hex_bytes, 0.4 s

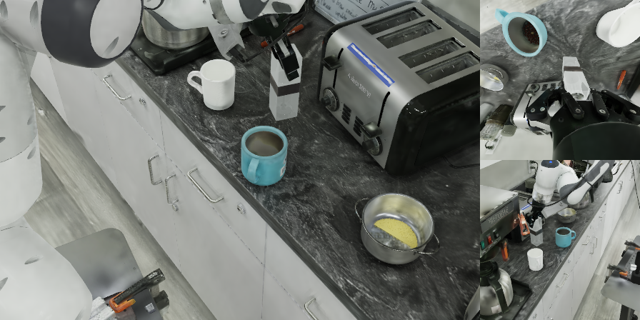R 90 739 902, 33 94 10, -31 0 95, 47. Camera 888, 0 74 67, 100 0 0

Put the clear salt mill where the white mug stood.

8B4A037F27928026C5ED6
